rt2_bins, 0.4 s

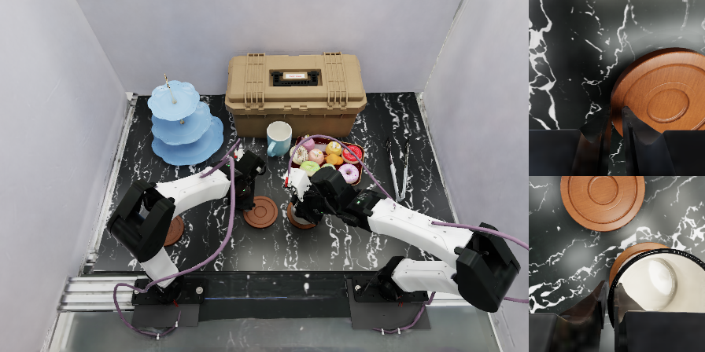R 198 -57 103, 33 65 -69, 89 -45 0, 8. L 247 102 37, 32 -7 -95, -10 -99 4, 10. Camera -184 20 947, 51 2 -86, -1 -100 -3

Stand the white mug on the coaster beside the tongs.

0 128 128 128 128 128 128 255 128 128 128 128 127 128 255
